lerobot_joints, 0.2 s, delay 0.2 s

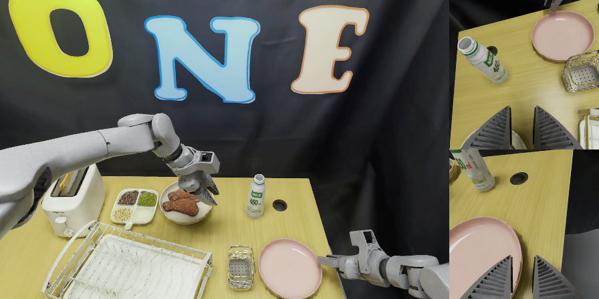R joints -75 -71 13 -102 72 -46 13, 492 -384 59, 53 32 -78, 26 -94 -21, 30. L joints -49 27 111 -73 -46 20 -52, 617 -18 209, 10 -45 -89, -97 14 -17, 32. Camera 0 -22 963, 75 -3 -66, -1 -100 3
{"right_j1.pos": -74.8, "right_j2.pos": -70.9, "right_j3.pos": 13.3, "right_j4.pos": -102.5, "right_j5.pos": 71.9, "right_j6.pos": -46.0, "right_j7.pos": 12.9, "right_grip.pos": 25, "left_j1.pos": -49.1, "left_j2.pos": 27.1, "left_j3.pos": 111.3, "left_j4.pos": -73.2, "left_j5.pos": -46.4, "left_j6.pos": 19.8, "left_j7.pos": -52.2, "left_grip.pos": 27}

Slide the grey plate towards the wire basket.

{"right_j1.pos": -97.9, "right_j2.pos": -66.9, "right_j3.pos": 41.0, "right_j4.pos": -105.4, "right_j5.pos": 58.2, "right_j6.pos": -41.6, "right_j7.pos": 33.0, "right_grip.pos": 27, "left_j1.pos": -41.7, "left_j2.pos": 29.9, "left_j3.pos": 103.7, "left_j4.pos": -85.2, "left_j5.pos": -65.4, "left_j6.pos": 46.8, "left_j7.pos": -16.5, "left_grip.pos": 28}
